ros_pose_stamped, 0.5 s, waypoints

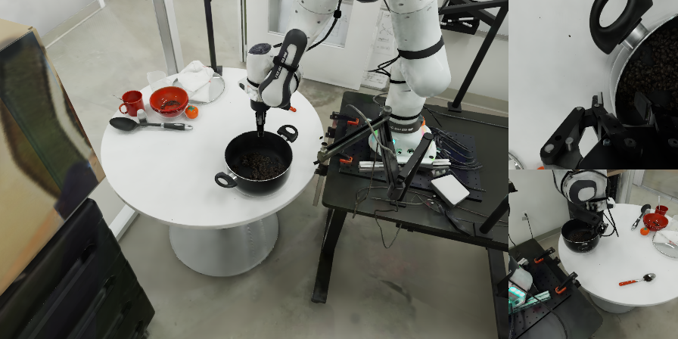R 456 20 117, -2 -1 -100, -21 98 0, 46. Camera 205 1025 1104, 17 -62 -76, -97 -26 -1
pose: {position: {x: 0.4564, y: 0.0200, z: 0.1168}, orientation: {x: 0.106, y: -0.994, z: 0.002, w: 0.012}}
gripper: {position: 0.0458}

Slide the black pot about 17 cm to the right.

pose: {position: {x: 0.4613, y: 0.0189, z: 0.0903}, orientation: {x: 0.109, y: -0.994, z: 0.001, w: 0.002}}
gripper: {position: 0.0455}
